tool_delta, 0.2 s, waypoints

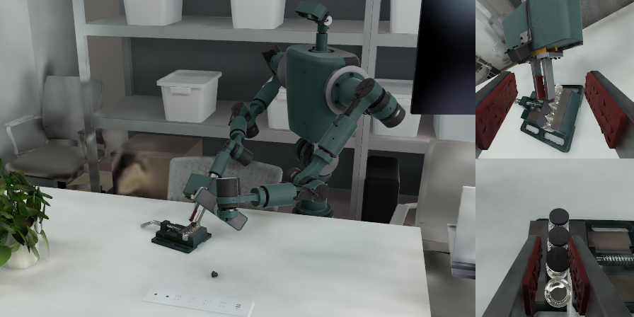R -136 788 1603, -38 64 -67, -87 0 49, 16. L -67 704 1516, -15 35 92, 81 58 -8, 44. Camera 870, 0 34 94, 100 0 0

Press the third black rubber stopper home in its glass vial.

R502501499500500500488 L500500500500500500499
